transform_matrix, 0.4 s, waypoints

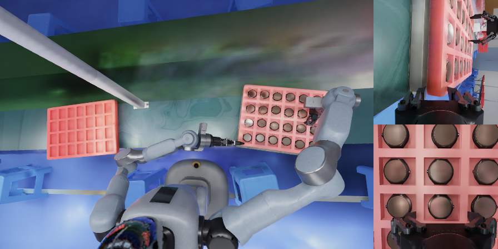R 468 -647 61, -1 0 -100, 99 -12 -1, 95. L 308 -316 60, -6 -90 -42, -2 -42 91, 43. Camera 284 -203 1148, 12 17 -98, 2 -99 -17
right matrix: 0.116 0.993 -0.007 0.468 0.993 -0.116 -0.001 -0.647 -0.002 -0.007 -1.000 0.061; gripper: 0.095
left matrix: 0.998 -0.025 -0.056 0.308 -0.061 -0.423 -0.904 -0.316 -0.001 0.906 -0.423 0.060; gripper: 0.043

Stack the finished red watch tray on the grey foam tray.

right matrix: 0.120 0.993 -0.002 0.469 0.993 -0.120 -0.004 -0.649 -0.004 -0.002 -1.000 0.062; gripper: 0.054
left matrix: 0.998 -0.023 -0.053 0.309 -0.058 -0.405 -0.913 -0.318 -0.001 0.914 -0.405 0.064; gripper: 0.000
